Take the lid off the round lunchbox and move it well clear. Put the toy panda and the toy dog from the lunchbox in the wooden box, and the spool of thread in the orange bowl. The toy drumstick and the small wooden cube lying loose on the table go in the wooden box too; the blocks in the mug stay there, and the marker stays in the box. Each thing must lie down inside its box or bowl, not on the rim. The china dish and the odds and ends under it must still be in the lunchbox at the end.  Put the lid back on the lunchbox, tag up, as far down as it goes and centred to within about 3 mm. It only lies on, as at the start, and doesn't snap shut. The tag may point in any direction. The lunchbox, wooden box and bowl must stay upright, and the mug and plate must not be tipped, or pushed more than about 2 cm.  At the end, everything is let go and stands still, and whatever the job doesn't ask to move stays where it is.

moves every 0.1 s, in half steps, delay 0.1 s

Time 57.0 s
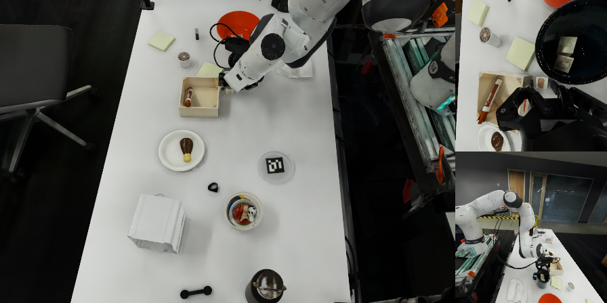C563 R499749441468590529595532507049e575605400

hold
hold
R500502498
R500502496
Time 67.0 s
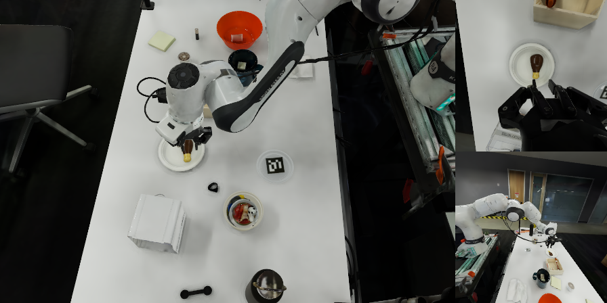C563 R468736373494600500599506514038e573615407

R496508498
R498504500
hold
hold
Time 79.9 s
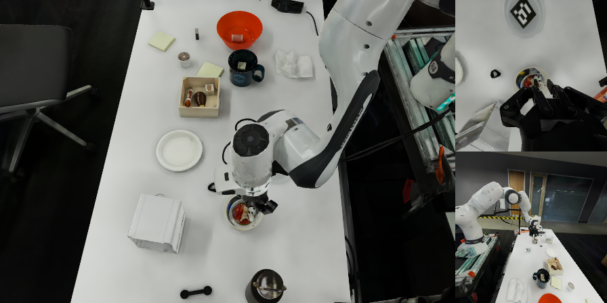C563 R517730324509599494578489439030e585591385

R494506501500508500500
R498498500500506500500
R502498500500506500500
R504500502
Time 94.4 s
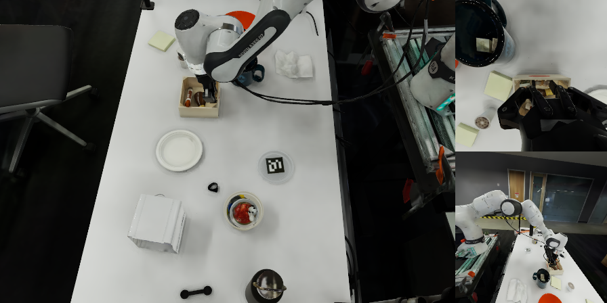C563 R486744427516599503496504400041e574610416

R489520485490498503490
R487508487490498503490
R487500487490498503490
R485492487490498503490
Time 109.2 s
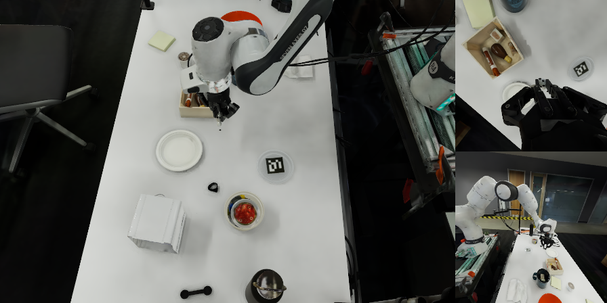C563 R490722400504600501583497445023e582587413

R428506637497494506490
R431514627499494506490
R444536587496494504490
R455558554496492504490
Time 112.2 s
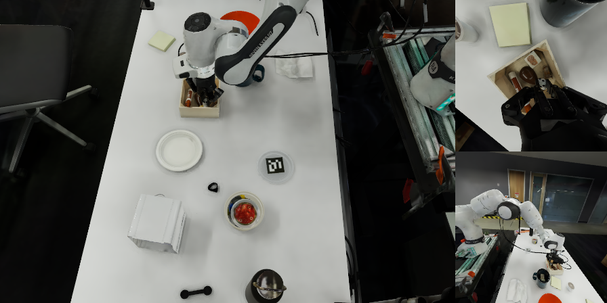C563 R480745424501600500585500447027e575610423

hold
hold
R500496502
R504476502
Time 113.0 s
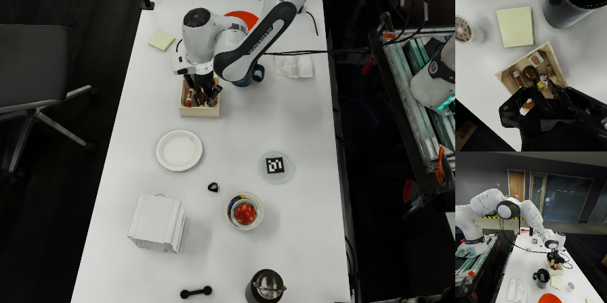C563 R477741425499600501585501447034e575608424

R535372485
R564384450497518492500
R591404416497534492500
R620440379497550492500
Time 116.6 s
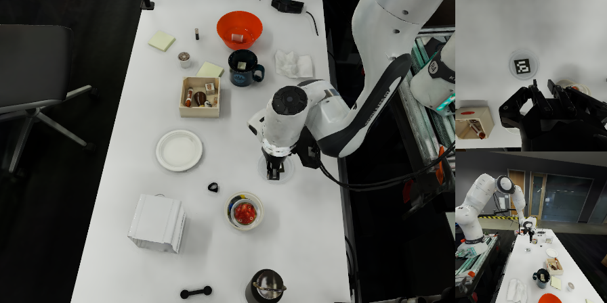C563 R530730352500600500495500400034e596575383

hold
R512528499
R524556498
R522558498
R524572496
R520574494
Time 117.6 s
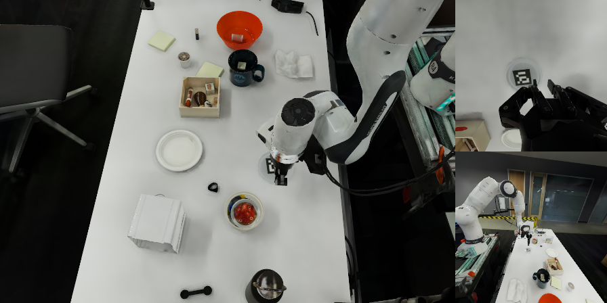C563 R537742353501600500495500400034e592581381

R491540493
R487536491
R485538491
R485540491
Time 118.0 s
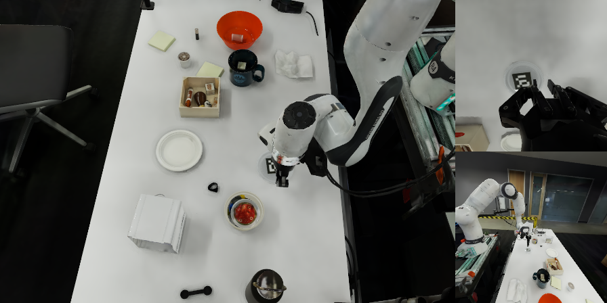C563 R538745353501600500495500400034e591584380

R485542491
R487542491
R487538491
R487532491
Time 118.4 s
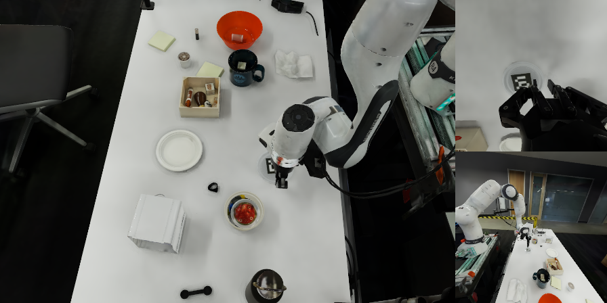C563 R538748353501600500495500400034e590586379

R485526491
R485522491
R485520491
R489518493
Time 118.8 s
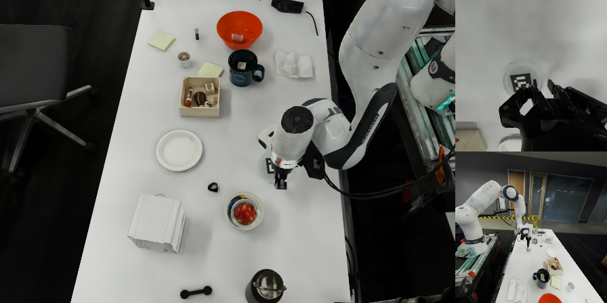C563 R537749353500600500495500400034e589587379

R493516495
R496510496
hold
hold
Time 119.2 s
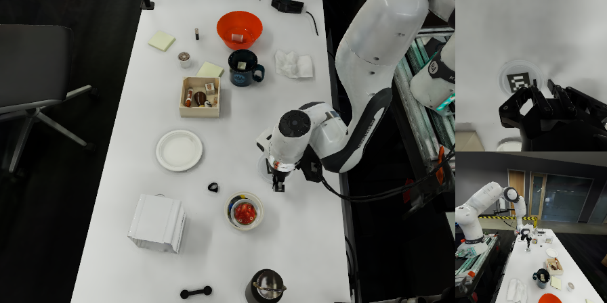C563 R536751352500600500495500400034e588590378

hold
hold
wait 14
R502498502500500498466
R502498502500500498466
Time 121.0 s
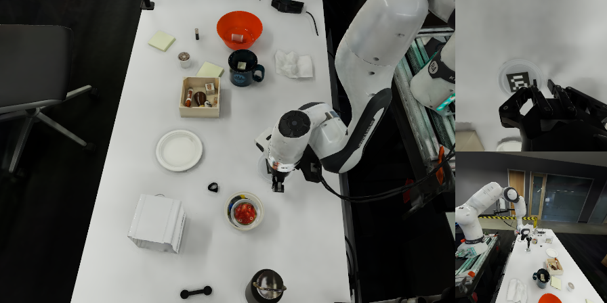C563 R536751352500600500495500400031e588590378

R504500502500500498469
R506500497500500498480
R508500497500498498489
R508500497500500498490
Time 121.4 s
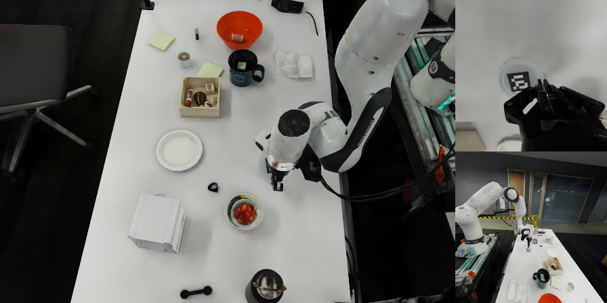C563 R535751352500600500494500400011e588590378

R508500497500500498490
R508500497
R508500497
R506500497
R506500497
R506500497
R506500497
R506500497
R506500497
R506500497
R506500497
R506500497
R506500497
R508484497
R510466499
R510450501
R506434501
R500412504
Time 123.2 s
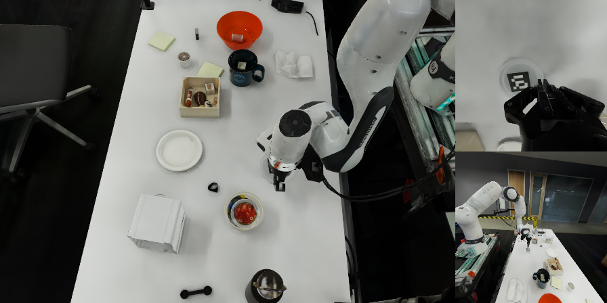C563 R537750352501600500495500400010e589588378

R498396504
R498370504
R498348502
R480354476
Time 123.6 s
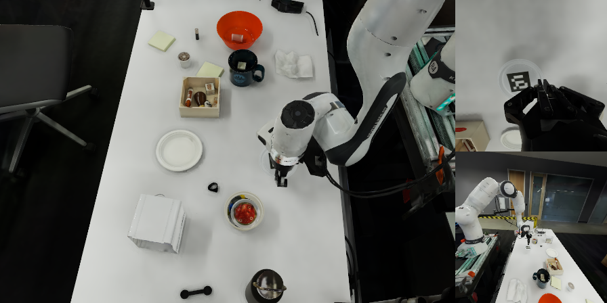C563 R537737352501600500495501400010e595579381

R463368447
R444410415
R428450390
R413482375
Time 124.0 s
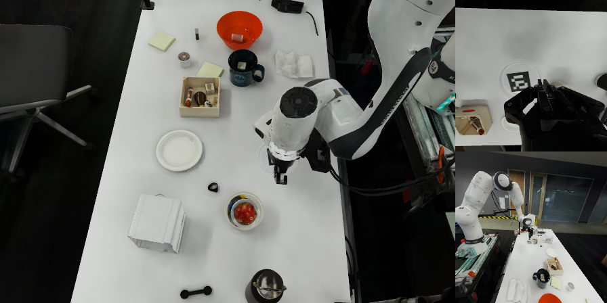C563 R532720343501600500495500400010e600572381

R402502370
R394514369
R388520369
R395526385
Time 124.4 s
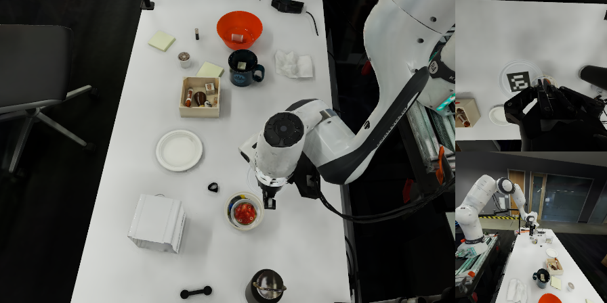C563 R524719327502600500496500400010e598578376

R405532400
R426544430
R442554453
R457542472
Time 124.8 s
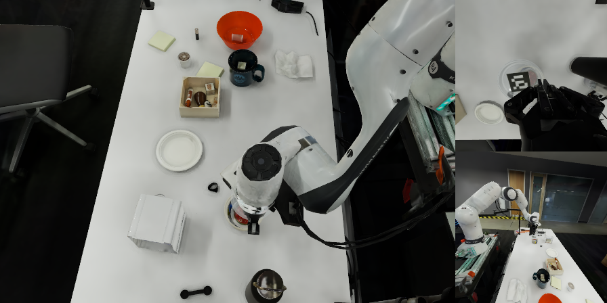C563 R514725313502600500495500400010e593590370

R464524483
R471506487
R473494488
R475490490
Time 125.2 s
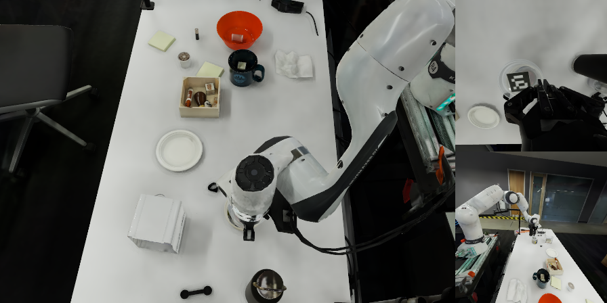C563 R513729312502600500495500400010e591595368

R477490492
R481494494
R488498497
R492502501
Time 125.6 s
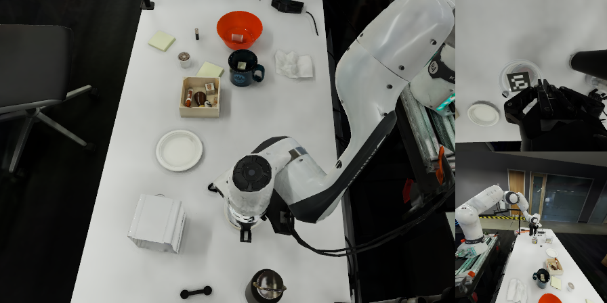C563 R511727311501600499494499400010e591596368

R496504502
R498502504
R498500504
R498498504
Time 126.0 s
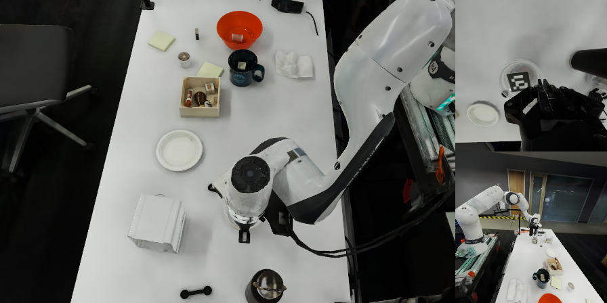C563 R510728311501600499494500400010e590597368

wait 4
R500508500
R500516498
R498524498
R498528496
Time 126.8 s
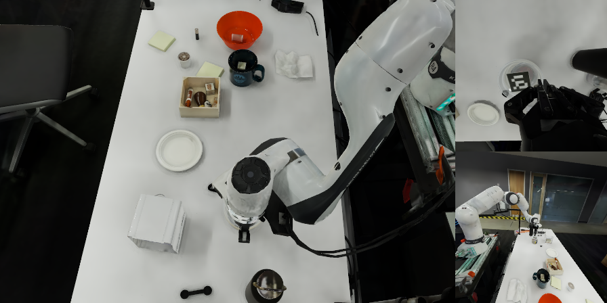C563 R510729311501600500494500400010e590597368

R496526496
R493524495
R493522495
R494522497
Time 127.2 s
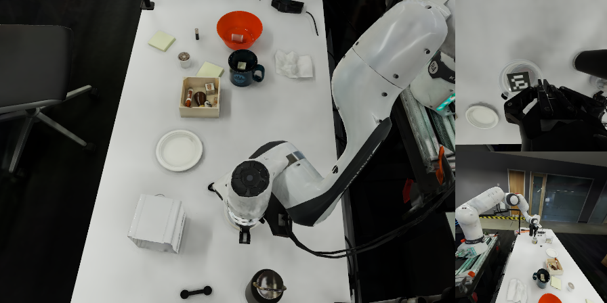C563 R510732311502600501494501400010e590599367

R496522496
R494518497
R491512495
R491512495
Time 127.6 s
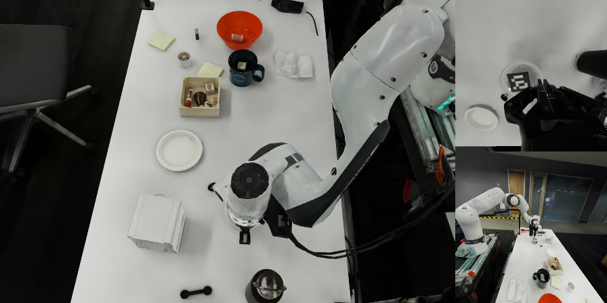C563 R511733312502600501494501400010e590600367

R493512495
R493512495
R493512495
R493512495
R496510496
R496510496
R500504498
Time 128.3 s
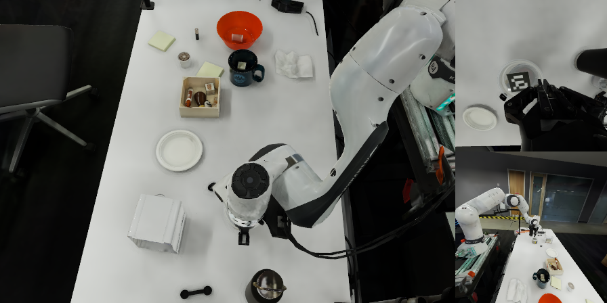C563 R510735311500600500494500400010e589601367

R502500502
hold
hold
R502502502500500498517
R502502502500500498517
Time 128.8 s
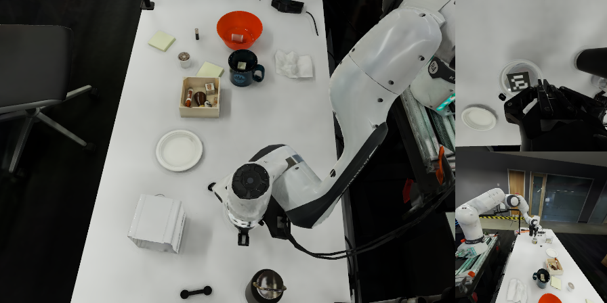C563 R509735311500600500494500400010e589601367

R502502502500500498516
R502502504500500498507
R504500504
R504500504
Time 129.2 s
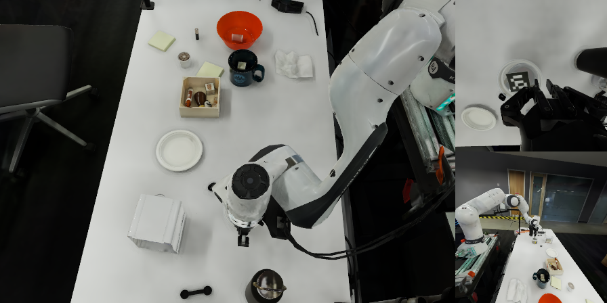C563 R509735311500600500494500400027e589601367

R504500504
R504500504
R504500504
R504500504
R504500504
R502484504
R502468504
R498448502
R494430503
R480394500
R468364497
R463356495
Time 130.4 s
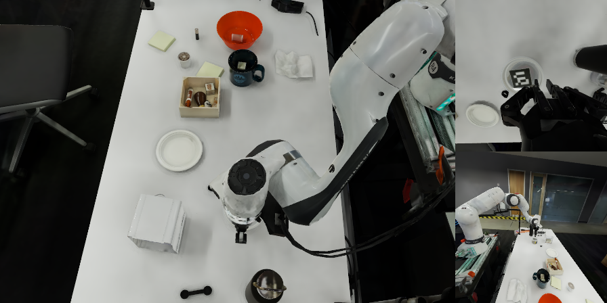C563 R507727312501600501493501400027e590598368

R463360495
R480398496
R491436495
R501464492
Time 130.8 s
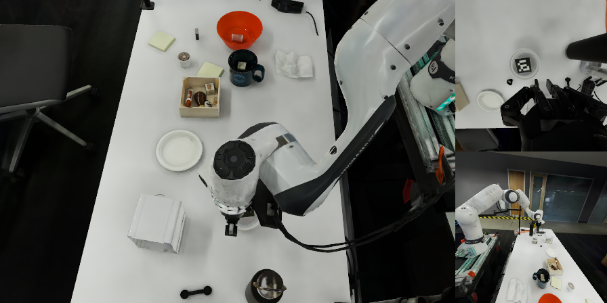C563 R502713312500600501493501400027e591593370

R505478490
R505480490
R503480490
R503480490
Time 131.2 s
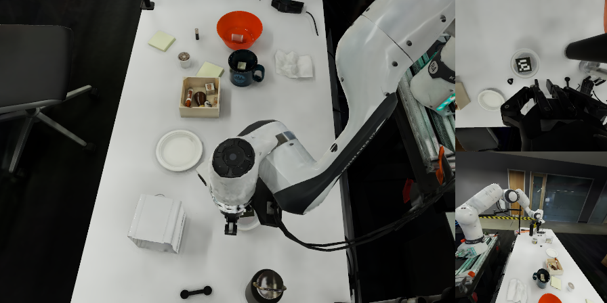C563 R502712312501600501494501400027e591592370

R501480494
R502484496
R502490500
R502496500
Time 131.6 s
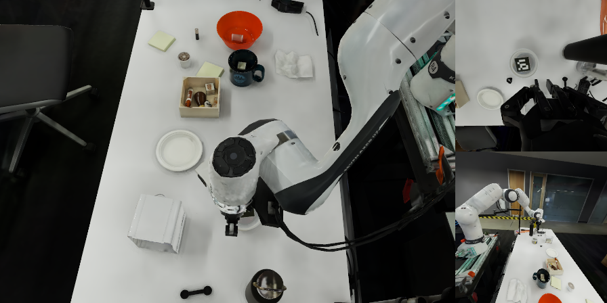C563 R502710311500600500495500400027e591592371

hold
R502504502
R502504502
R502504502
R502504502
R502504502
hold
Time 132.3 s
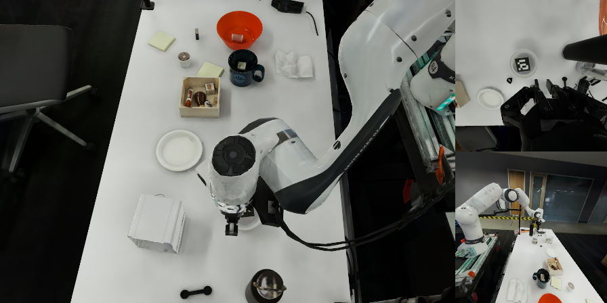C563 R502709311501600500494500400027e591591371

hold
hold
hold
hold
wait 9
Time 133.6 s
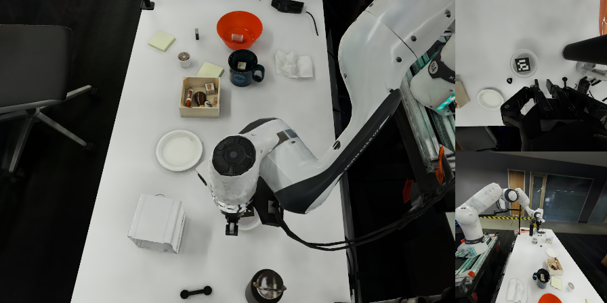C563 R502710311501600500494500400027e591591371

hold
hold
hold
hold
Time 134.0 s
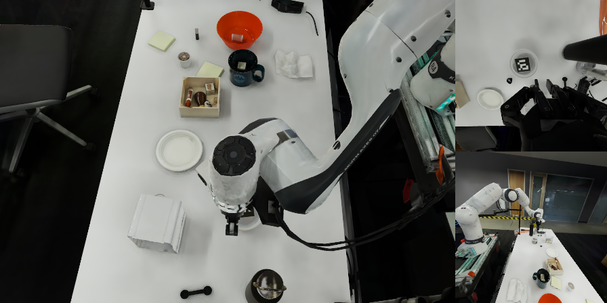C563 R502710311501600500494500400027e591591371

done
